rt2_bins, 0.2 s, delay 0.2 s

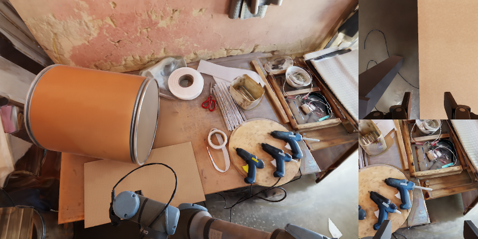R 373 -367 431, 48 -1 -88, 2 -100 2, 87. L 185 452 101, 1 1 -100, 98 21 1, 45. Camera 133 298 1058, 45 0 -89, 0 -100 0

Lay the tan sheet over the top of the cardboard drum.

0 128 128 128 128 128 128 0 128 128 124 128 128 128 122
